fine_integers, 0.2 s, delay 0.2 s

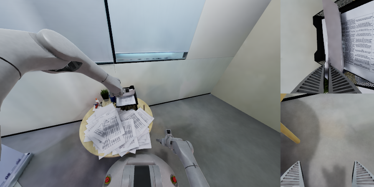R 425 -227 -89, 49 0 -87, -2 -100 -1, 119. L 759 238 269, 80 19 -56, -55 -13 -83, 8. Base. Camera 47 24 756, 82 -2 -58, -1 -100 2
42539,-22699,-8859,-30352,304,-7892,11850,75925,23761,26917,-17840,14051,-7455,809,0,0,0

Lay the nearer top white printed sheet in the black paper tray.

42529,-22700,-8876,-30351,304,-7900,11850,74403,23465,25178,-17906,14130,-7426,497,-7,-6,1
